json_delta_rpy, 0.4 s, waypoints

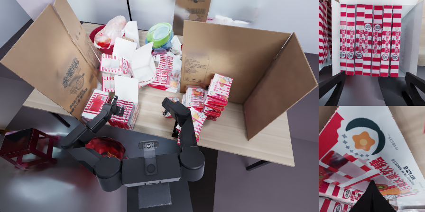R 602 -212 39, 25 -26 -93, 71 70 -1, 0. L 505 243 238, 33 -10 -94, -30 -95 0, 94. Camera -158 -43 1390, 50 -3 -86, -11 -99 -2

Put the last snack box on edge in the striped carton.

{"right": {"position": {"x": -20.9, "y": 28.4, "z": -14.2}, "rotation": {"roll": 0.3, "pitch": 3.1, "yaw": 1.3}}, "left": {"position": {"x": -0.1, "y": 0.1, "z": -0.2}, "grip": 0.95}}
